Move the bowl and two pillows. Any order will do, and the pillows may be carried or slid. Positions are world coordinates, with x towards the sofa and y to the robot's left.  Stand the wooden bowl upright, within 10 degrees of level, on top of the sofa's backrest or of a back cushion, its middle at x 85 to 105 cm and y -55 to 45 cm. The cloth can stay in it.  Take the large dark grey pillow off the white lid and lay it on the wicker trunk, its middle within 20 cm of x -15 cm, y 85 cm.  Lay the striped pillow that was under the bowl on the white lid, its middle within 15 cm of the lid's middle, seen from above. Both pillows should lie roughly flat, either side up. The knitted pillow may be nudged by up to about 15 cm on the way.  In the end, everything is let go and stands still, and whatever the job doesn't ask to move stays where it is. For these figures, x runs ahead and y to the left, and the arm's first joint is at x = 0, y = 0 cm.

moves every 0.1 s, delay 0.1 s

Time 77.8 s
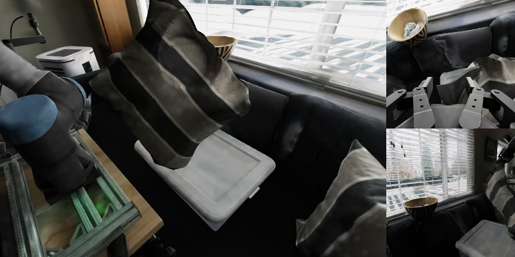C538 R482504408538579548556522420050

R531507457497495502490
R531509457497495501490
R532509457497495502490
R532511457497496501490
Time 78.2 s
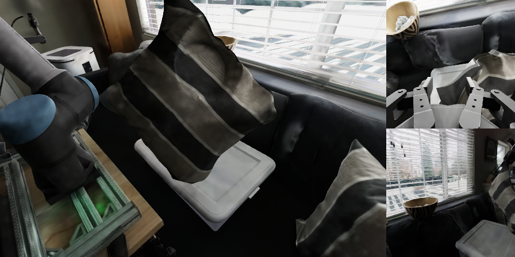C538 R493506392534581547561519423050

R532510457497496501490
R526509465498496501490
R520506473498497501490
R510504486
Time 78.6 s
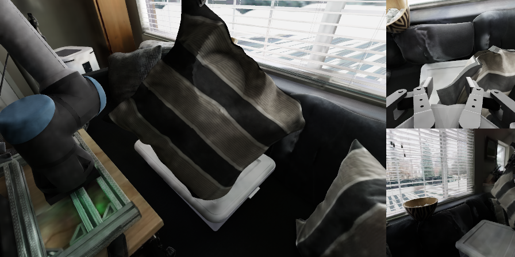C538 R503509379531583546564517425050

R505502494
R501502499
R501502500
R501502499
R501502499
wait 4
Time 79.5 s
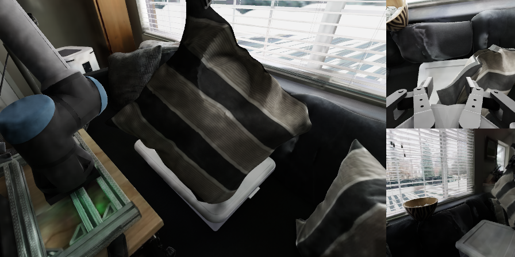C538 R504510377531583546564517425049

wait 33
R494503508
R489505516
R484508523
R484508524
R484509525
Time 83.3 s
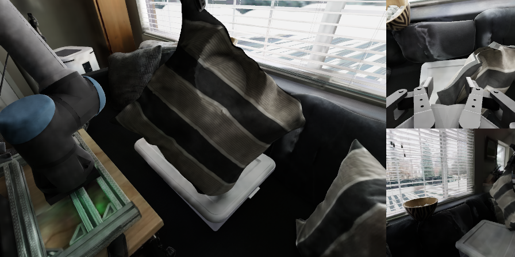C538 R500512384531584546564517425049

R485509526499499500490
R489511533496495501490
R493513539493491502490
R497515545490490503490
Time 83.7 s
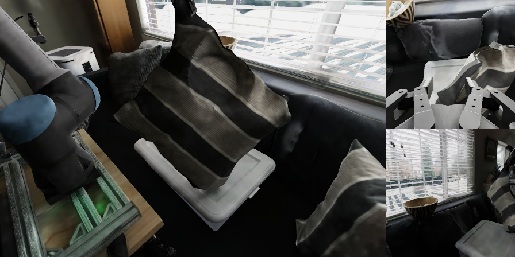C538 R496515395528586544568515428049

R498517546490490504490
R497520548489491504490
R496522548489492504490
R494526549488493504490
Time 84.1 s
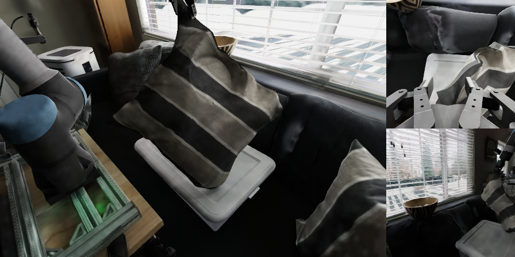C538 R495520413520592535576508435049

R494528550488494504490
R491532551488494503490
R489535551488495503490
R486539551487496502490
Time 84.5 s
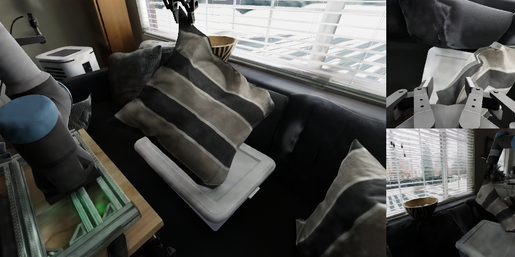C538 R493529431516596523581501441049

R484541551486496502490
R483545550485496501490
R483547550486496501490
R484550548486497500490
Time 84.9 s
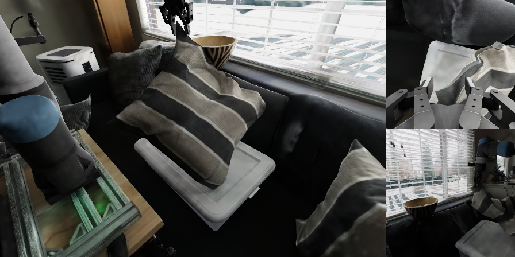C538 R487543450514599507584492446048

R486550547486497500490
R487551543485497500490
R487551541486497500490
R485553535486498500490
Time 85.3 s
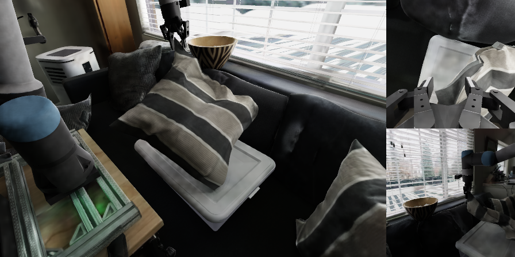C538 R482561467515598490586482451048

R483553532487498499490
R482554527487497498490
R482554525487497497490
R483552520488497497490
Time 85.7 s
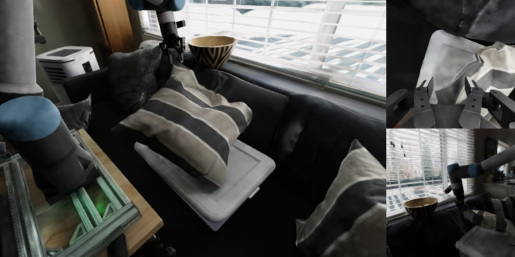C538 R476580478518595475587473458048

R484550517488498497490
R486546513490498498490
R487545511490499498490
R489542508491499498490
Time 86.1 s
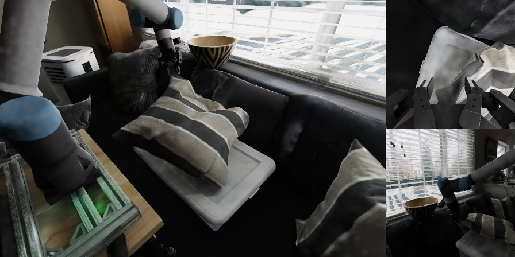C538 R472597483521591464587465464048

R489541507491499497490
R491538506492499498490
R491537506492499498490
R493532504493499498490
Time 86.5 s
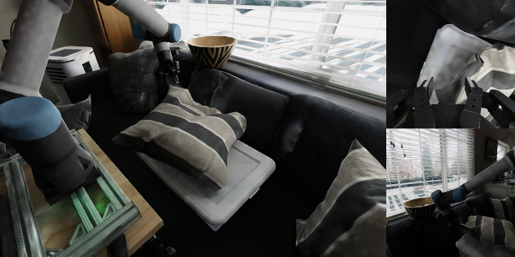C538 R468610486524586455586459469048

R494529504494499498490
R497517501497500499490
R498509500
R499502499
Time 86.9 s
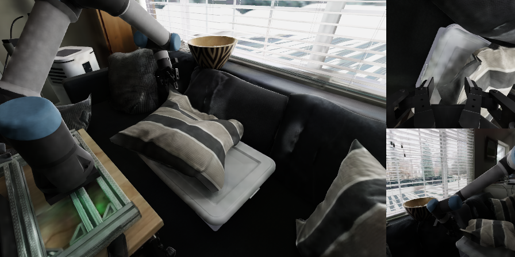C538 R467617487526583451585456471047

hold
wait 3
R499501499500500500534
R499501499500500500534
R499501500500500500534
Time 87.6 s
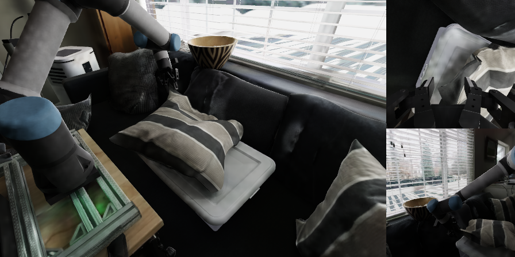C538 R467618487526583451585456471055

R500500500500500500525
R500499500500500500514
hold
hold
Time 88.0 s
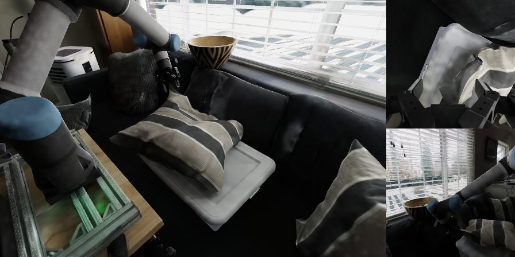C538 R467618487526583451585456471081

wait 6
R498491506
R495482511
R492472516
R490467517
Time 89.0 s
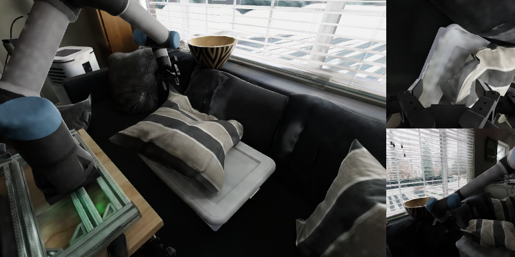C538 R466613490526583451585456472081

R489460515
R489456512
R490452505
R491451502
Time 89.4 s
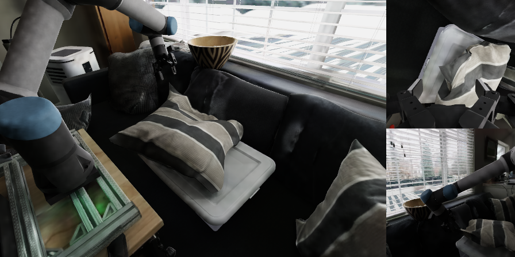C538 R462598494527583450585456472081

R493460500
R495471501
R496486501
R497494501
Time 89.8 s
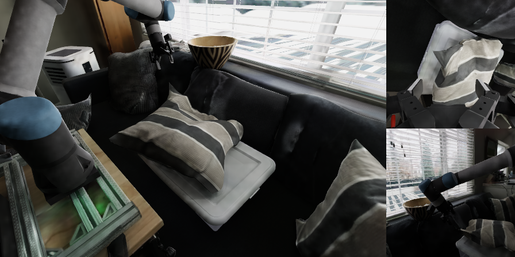C538 R461586494527583451585456472081

R498499501
R498500501
R498500501
hold
hold
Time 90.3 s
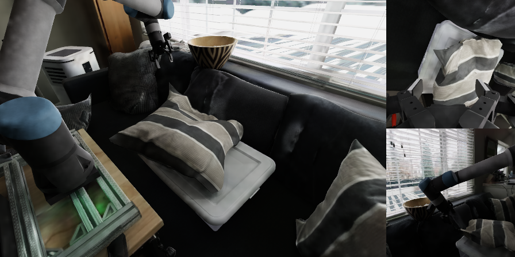C538 R461586494526583451585456471081

hold
hold
hold
hold
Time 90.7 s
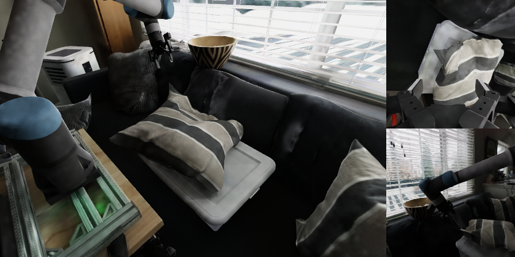C538 R460586494526583451585456471081

hold
hold
hold
hold
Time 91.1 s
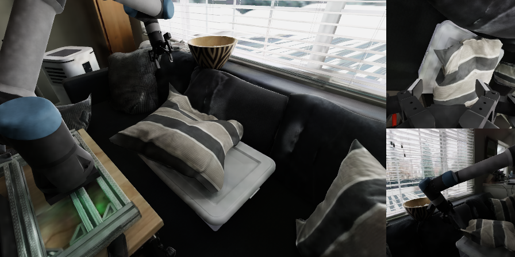C538 R460586494526583451585456471081

hold
hold
hold
hold
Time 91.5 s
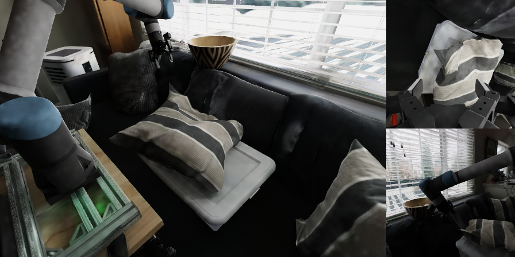C538 R460586494526583451585456471081

done
